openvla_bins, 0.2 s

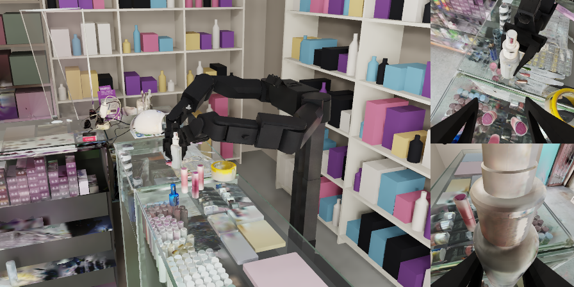R -154 58 1723, 16 62 -77, -99 6 -16, 40. L -106 -6 1612, -48 43 77, 77 -22 60, 56. Camera 742, 0 -94 -34

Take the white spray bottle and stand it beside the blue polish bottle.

128 128 128 128 128 128 0 115 110 150 132 138 135 148
